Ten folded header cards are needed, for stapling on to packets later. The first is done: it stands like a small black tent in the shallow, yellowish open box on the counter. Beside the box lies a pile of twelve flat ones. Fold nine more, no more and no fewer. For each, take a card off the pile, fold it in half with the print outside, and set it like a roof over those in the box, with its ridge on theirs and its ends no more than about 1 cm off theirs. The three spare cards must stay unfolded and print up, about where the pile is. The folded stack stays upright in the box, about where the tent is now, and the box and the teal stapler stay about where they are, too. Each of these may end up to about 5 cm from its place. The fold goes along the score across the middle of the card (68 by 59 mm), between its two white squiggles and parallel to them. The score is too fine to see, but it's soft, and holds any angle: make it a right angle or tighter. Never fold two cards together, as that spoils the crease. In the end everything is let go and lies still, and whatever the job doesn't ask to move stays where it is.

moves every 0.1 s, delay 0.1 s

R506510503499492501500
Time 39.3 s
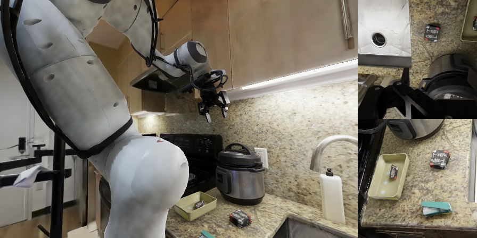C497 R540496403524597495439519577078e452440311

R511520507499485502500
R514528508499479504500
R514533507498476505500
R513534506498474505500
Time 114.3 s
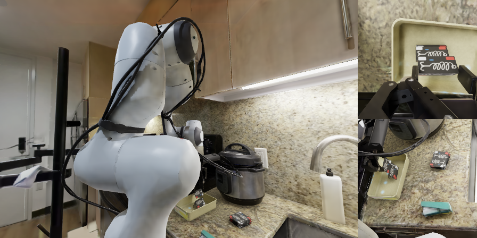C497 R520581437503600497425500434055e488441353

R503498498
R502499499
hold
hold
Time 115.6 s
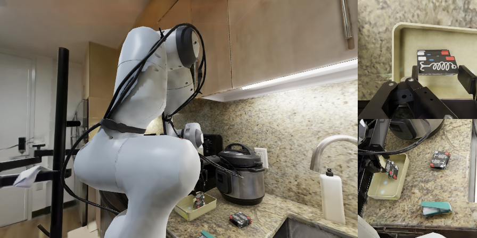C497 R521585437505600493425499434055e489443356

R501511502
R501510501
R501509500
R500508498
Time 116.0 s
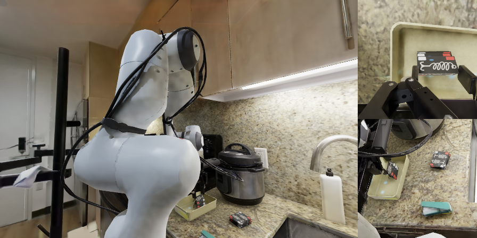C497 R520588437505600493425499434055e490444358

R500506498
R500504498
R500502498
R500501498
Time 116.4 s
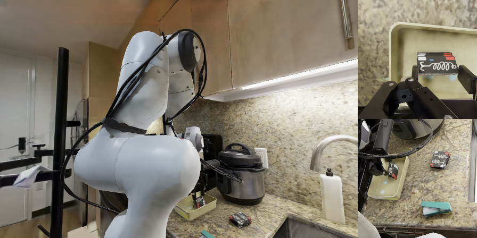C497 R521589437505600494425499434055e490444359

R500501498
R500500498
R499499498
R499498499
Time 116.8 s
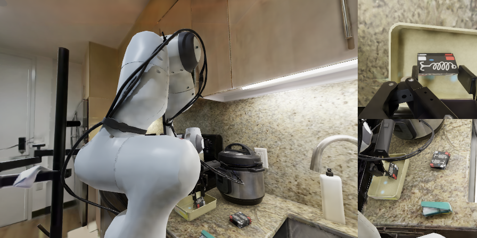C497 R521590436505600495425501434055e490444359

R500497499
R500497499
R500497499
R500498499
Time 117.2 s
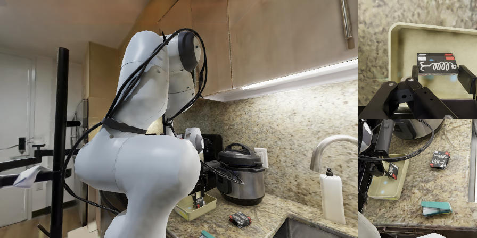C497 R521590436505600496425501434055e490444359

hold
hold
hold
hold
R500500500499500500514
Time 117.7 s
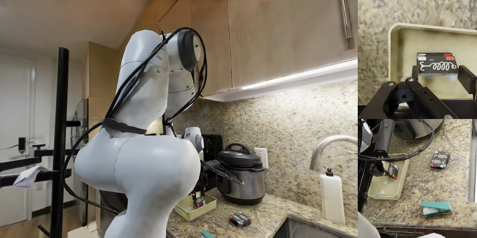C497 R520589436505600496425501434055e490444358

R500500500499500500510
R500500500499500500510
hold
R500488500
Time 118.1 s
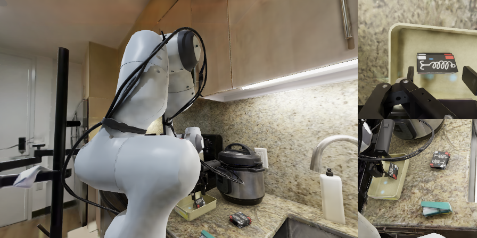C497 R520589436505600496425501434065e490444358

R500476500
R510475494500503501513
R519478488501505501513
R529486479502506501511
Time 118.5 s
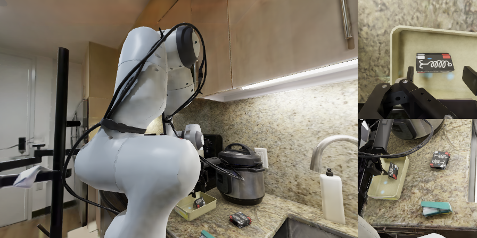C497 R523584435506600495424501435075e489442355

R534494472502506502500
R536499468502505502500
R527500476502504502500
R526502478503504502500
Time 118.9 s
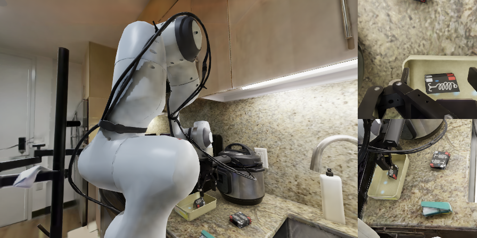C497 R534582426505600494419501441078e491441350

R527505479504503502500
R531507476504504502500
R526506481504503502500
R527509481504503502500
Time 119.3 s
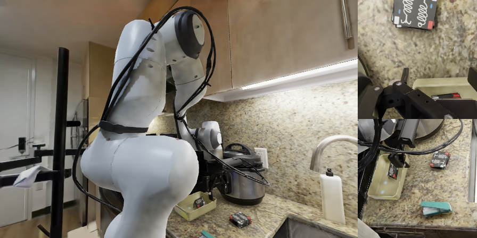C497 R543584419505600494417501445078e493441349

R528513481504503502500
R529516481504504502500
R527517484504503502500
R523521488503503502500
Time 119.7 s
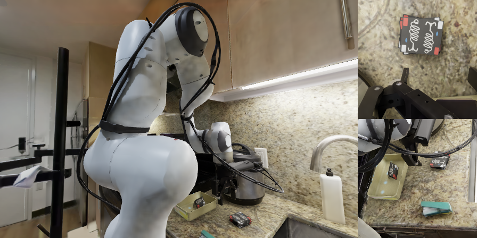C497 R551586412503600496414501448078e495441348

R518522492503503501500
R514522496503503501500
R513521498503503501500
R512518499503502501500
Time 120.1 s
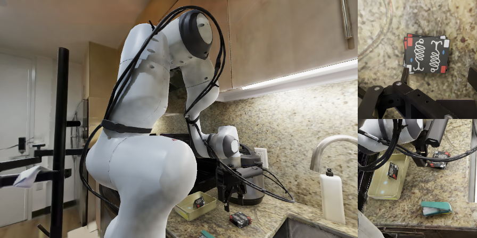C497 R555591408502600496412500452078e498442350

R511514500503501500500
R510512501503502500500
R510512501503502500500
R509512501503503501500
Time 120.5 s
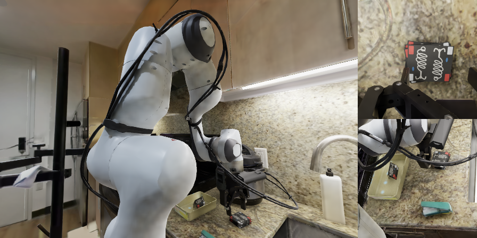C497 R556593407502600497411501454078e500444352

R510513500503503501500
R510513501503503500500
R509510502503502500500
R507508503
